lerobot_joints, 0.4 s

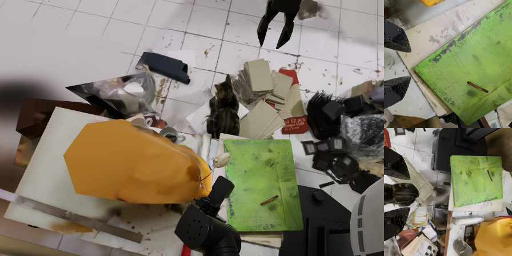R joints 13 -104 14 -63 -49 -44 81, 342 -544 308, 5 48 -87, 99 8 10, 49. L joints 91 165 63 -78 36 29 -66, 390 30 95, -39 -9 -92, -85 42 32, 42. Camera 481 103 1050, 7 -38 -92, -98 -19 0
{"right_j1.pos": 13.1, "right_j2.pos": -104.5, "right_j3.pos": 14.5, "right_j4.pos": -63.3, "right_j5.pos": -49.1, "right_j6.pos": -44.4, "right_j7.pos": 81.2, "right_grip.pos": 53, "left_j1.pos": 90.6, "left_j2.pos": 164.7, "left_j3.pos": 62.8, "left_j4.pos": -77.7, "left_j5.pos": 36.3, "left_j6.pos": 28.6, "left_j7.pos": -66.0, "left_grip.pos": 46}

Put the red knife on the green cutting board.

{"right_j1.pos": 13.1, "right_j2.pos": -104.5, "right_j3.pos": 14.5, "right_j4.pos": -63.3, "right_j5.pos": -49.1, "right_j6.pos": -44.4, "right_j7.pos": 81.2, "right_grip.pos": 54, "left_j1.pos": 90.9, "left_j2.pos": 164.6, "left_j3.pos": 62.3, "left_j4.pos": -71.2, "left_j5.pos": 36.6, "left_j6.pos": 30.8, "left_j7.pos": -66.3, "left_grip.pos": 53}
